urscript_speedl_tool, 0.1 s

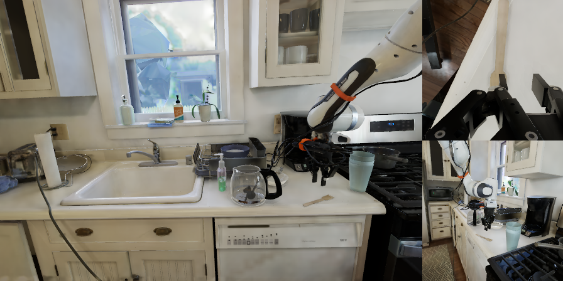R 429 378 787, -4 100 -4, -43 2 90, 36. Camera 453, -1 23 97, 100 4 0

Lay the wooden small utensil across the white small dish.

speedl(in_tool([0.001, -0.016, 0.033, 0.01, 0.02, 0.02]), a=5)
rq_move(150)
